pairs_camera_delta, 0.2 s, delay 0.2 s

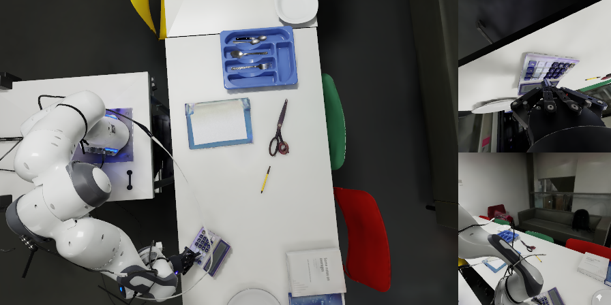R -135 455 1053, 66 0 75, 20 -97 -17, 0. Camera 1136, 1 -6 -100

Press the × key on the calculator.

position x=+7 y=+0 z=+12 rotation rx=+1.6 ry=-0.6 rz=-0.9 grip=-1
